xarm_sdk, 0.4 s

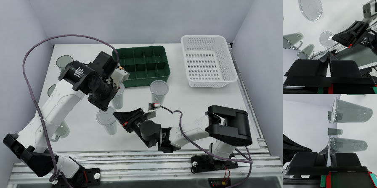R 204 104 180, 85 52 -8, 0 -15 -99, 6. L 193 141 265, 24 -19 -95, -65 -76 -1, 1. Camera -181 50 928, 53 -7 -84, -12 -99 1
right.set_servo_cartesian([204.1, 103.5, 179.7, -94.7, -7.2, -57.7])
right.set_gripper_position(62)
left.set_servo_cartesian([193.4, 141.2, 264.6, -179.5, -18.0, -40.5])
left.set_gripper_position(11)

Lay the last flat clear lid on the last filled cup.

right.set_servo_cartesian([206.7, 104.5, 183.6, -94.7, -7.8, -58.5])
right.set_gripper_position(23)
left.set_servo_cartesian([193.3, 141.2, 264.6, -179.5, -17.9, -40.5])
left.set_gripper_position(17)
